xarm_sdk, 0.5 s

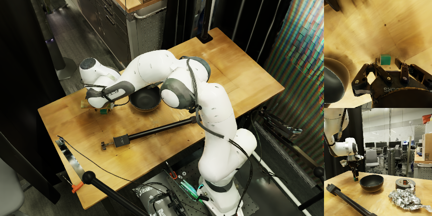R 573 312 21, 0 0 -100, 49 87 0, 63. Camera -265 427 1210, 49 -27 -83, -47 -88 0
arm.set_servo_cartesian([572.6, 311.6, 20.8, -179.8, 0.0, 150.7])
arm.set_gripper_position(632)

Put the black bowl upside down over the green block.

arm.set_servo_cartesian([569.8, 310.4, 49.7, -179.9, -0.2, 149.2])
arm.set_gripper_position(607)
